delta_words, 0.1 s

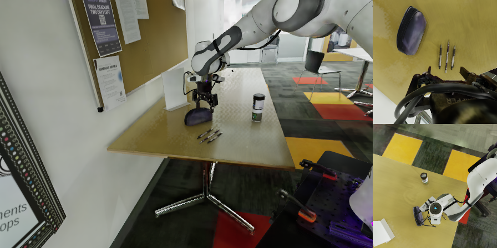R 72 422 982, 0 100 0, 74 0 -68, 90. Camera 563, -3 45 89, 100 6 0

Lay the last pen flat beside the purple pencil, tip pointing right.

R right 0 tipaway 0 close 1
